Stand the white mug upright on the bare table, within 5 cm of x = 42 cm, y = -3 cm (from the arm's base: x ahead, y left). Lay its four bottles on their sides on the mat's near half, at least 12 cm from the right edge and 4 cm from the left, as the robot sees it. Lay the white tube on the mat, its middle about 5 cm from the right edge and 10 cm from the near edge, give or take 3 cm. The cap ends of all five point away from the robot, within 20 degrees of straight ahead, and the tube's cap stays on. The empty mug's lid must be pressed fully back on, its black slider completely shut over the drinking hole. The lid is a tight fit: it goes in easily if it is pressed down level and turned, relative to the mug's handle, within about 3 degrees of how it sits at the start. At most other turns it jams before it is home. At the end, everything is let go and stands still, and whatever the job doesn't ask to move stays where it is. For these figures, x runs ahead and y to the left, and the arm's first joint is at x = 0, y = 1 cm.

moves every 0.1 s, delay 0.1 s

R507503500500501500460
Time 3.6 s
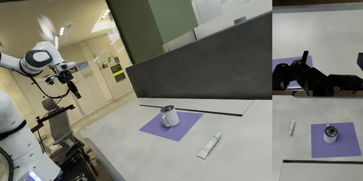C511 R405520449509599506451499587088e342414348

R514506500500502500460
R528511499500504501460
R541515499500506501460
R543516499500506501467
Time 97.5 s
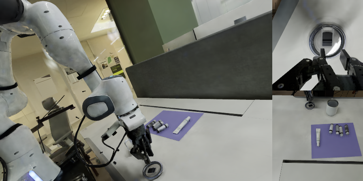C511 R477593370501600499542500591033e427429370

R494493500
R496496502
R498499503
R500501502
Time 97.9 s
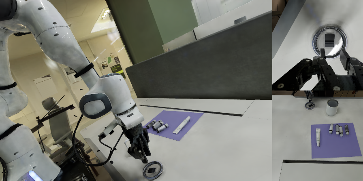C511 R476591370500600500541500591033e426427369

R501502501
R501502500
R501502500
R501502500
R501502500
R501502500
R501502500
R501502500
R502507500
R502512500
R503522500
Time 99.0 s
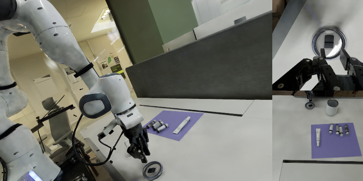C511 R475592370499600500541500591033e426428369

R505528500
R507529500
R508528500
R508525500
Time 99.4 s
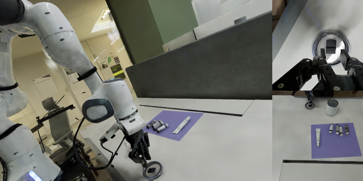C511 R474598370497600500541501591033e430432369

R509521500500499497500
R509518500500499497500
R509513500500499497500
R508512500500499497500
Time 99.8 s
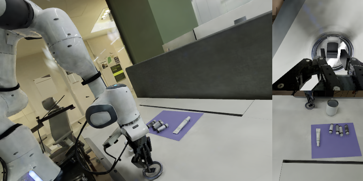C511 R474603370497600500541501591033e434436369

R507512500500499497500
R507512499500499497500
R507511499500499497500
R507510499500499497500
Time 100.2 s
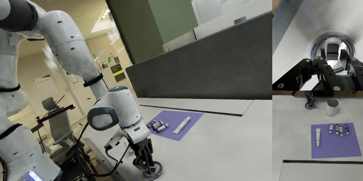C511 R474605370497600501541501591033e436438369

R507508499500499497500
R507506500499499497500
R507504500499499497500
R506503500499499497500
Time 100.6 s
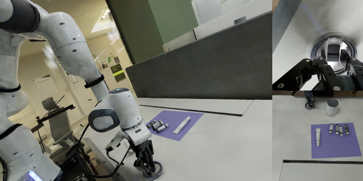C511 R475606370497600501541501591033e437439369

R506504500499499497500
R506504500499499497500
R505504500
R503504500
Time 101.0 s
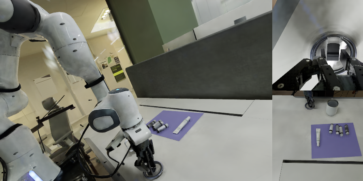C511 R476606370499600501541500591033e437439369

R501504499
R500504499
R499503499
R499503499
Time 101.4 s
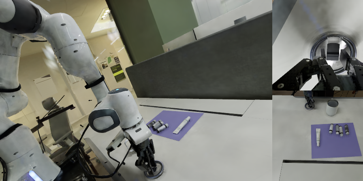C511 R476606370500600500541500591033e437439369

R499503499
R499503499
R499503499
R499503499
R499503499
R499502499
R499501499
R499501499500500500467
R499501499500500500467
R498500499500500500470
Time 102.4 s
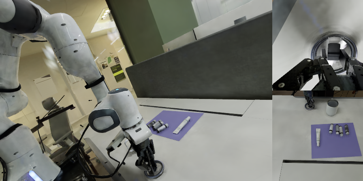C511 R477606370500600500540500591022e437439369

R496498498500500501478e498498498
R496498498500500501478
R496498498500500501479
R496498498
R496498498
R496498498
R496498498
R496495499
R496492499
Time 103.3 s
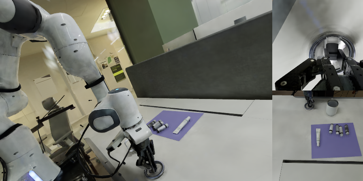C511 R477606370500600500540500592022e437439369

R496480501
R495467502
R496449506498500501490
R495434509497500502490
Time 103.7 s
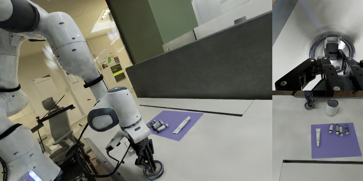C511 R476603370500600500539500592022e433435371

R493426516496500502490
R490424524496501502490
R484433535495501503490
R480442543494500503490
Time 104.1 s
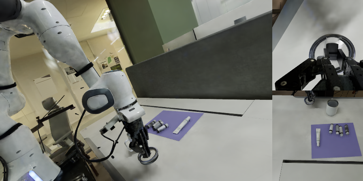C511 R476585375498600495537505593022e420424376

R479457548494500503490
R479468549494501503490
R484478536495502502490
R486486533496502501490
